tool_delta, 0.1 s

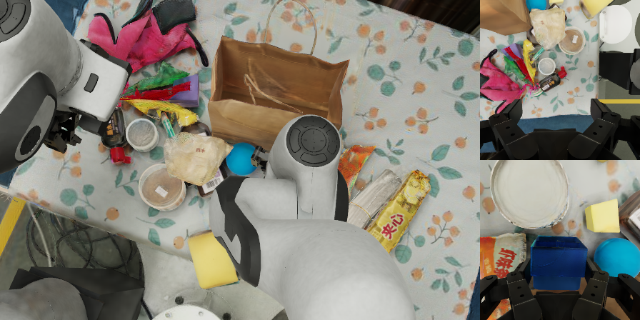R 81 1066 170, -4 100 2, -90 -4 44, 61. L -217 819 228, 1 100 0, -37 0 -93, 85. Camera 1125, 0 98 19, 100 0 0

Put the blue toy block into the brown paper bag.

R501500490500500500460
